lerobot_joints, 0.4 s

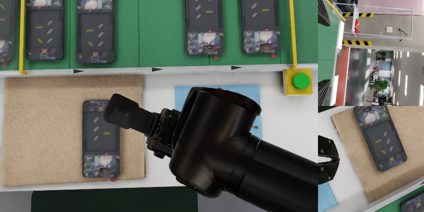R joints -84 -56 99 -118 -71 61 5, 379 -173 62, 10 24 -97, 92 -40 0, 4. L joints 21 19 8 -112 25 -2 5, 497 362 165, 100 9 -4, 9 -99 8, 95. Camera 341 -201 840, 12 2 -99, -2 -100 -3
{"right_j1.pos": -83.9, "right_j2.pos": -56.2, "right_j3.pos": 99.2, "right_j4.pos": -117.9, "right_j5.pos": -70.6, "right_j6.pos": 61.2, "right_j7.pos": 4.6, "right_grip.pos": 4, "left_j1.pos": 21.4, "left_j2.pos": 19.4, "left_j3.pos": 7.6, "left_j4.pos": -111.7, "left_j5.pos": 24.5, "left_j6.pos": -2.5, "left_j7.pos": 5.3, "left_grip.pos": 100}

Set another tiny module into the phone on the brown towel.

{"right_j1.pos": -81.6, "right_j2.pos": -50.6, "right_j3.pos": 97.3, "right_j4.pos": -123.4, "right_j5.pos": -68.1, "right_j6.pos": 65.3, "right_j7.pos": 4.1, "right_grip.pos": 0, "left_j1.pos": 21.4, "left_j2.pos": 19.4, "left_j3.pos": 7.6, "left_j4.pos": -111.7, "left_j5.pos": 24.5, "left_j6.pos": -2.5, "left_j7.pos": 5.3, "left_grip.pos": 100}
